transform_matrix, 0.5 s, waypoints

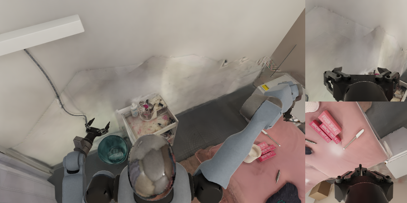R 370 -797 451, -10 -49 -86, 98 -20 -1, 6. L 418 317 427, 92 -28 -27, -28 -96 3, 103. Camera -101 -11 1398, 55 1 -83, -2 -100 -2
right matrix: 0.166 0.981 -0.105 0.370 0.847 -0.196 -0.495 -0.797 -0.506 -0.007 -0.863 0.451; gripper: 0.006
left matrix: 0.266 -0.281 0.922 0.418 -0.053 -0.959 -0.277 0.317 0.962 0.025 -0.270 0.427; gripper: 0.103

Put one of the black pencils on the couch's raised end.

right matrix: 0.167 0.981 -0.101 0.350 0.847 -0.195 -0.495 -0.823 -0.505 -0.003 -0.863 0.324; gripper: 0.000
